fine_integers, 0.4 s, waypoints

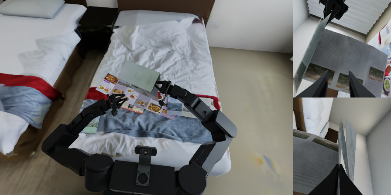R 479 -13 466, 40 92 -1, -34 15 93, 2. L 423 161 376, 52 -85 11, -22 -26 -94, 31. Camera -101 -2 1152, 57 3 -82, 9 -100 3
47878,-1255,46600,252,19099,17545,159,42263,16064,37581,-8376,18038,-22138,3138

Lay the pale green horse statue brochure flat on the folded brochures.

42065,-8529,46591,-3781,19551,19254,0,42231,18969,33734,-11766,21431,-23217,4767
